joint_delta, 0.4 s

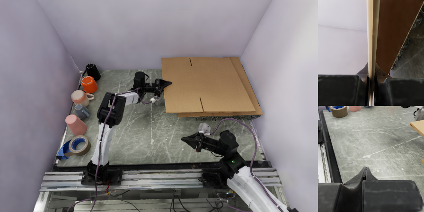R joints 28 25 10 9 -41 -3, 153 -100 175, 36 93 -7, 93 -36 0, 0. L joints -19 139 93 39 70 89, 512 -36 150, 1 -100 -2, -11 2 -99, 3. Camera -178 9 956, 55 2 -83, 3 -100 0

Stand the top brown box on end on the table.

L508391524387534392497
